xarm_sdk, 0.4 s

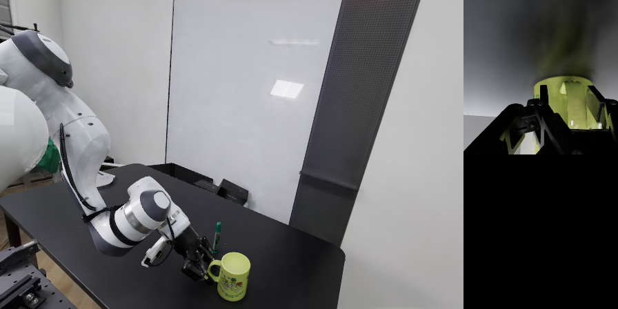R 457 -122 36, 19 -69 -70, 96 28 -1, 45. Camera -14 -370 573, 85 43 -29, 48 -87 13
arm.set_servo_cartesian([457.3, -122.3, 35.9, -178.9, 45.8, 106.8])
arm.set_gripper_position(439)

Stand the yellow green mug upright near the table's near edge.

arm.set_servo_cartesian([461.4, -123.8, 27.8, -180.0, 45.9, 106.9])
arm.set_gripper_position(446)
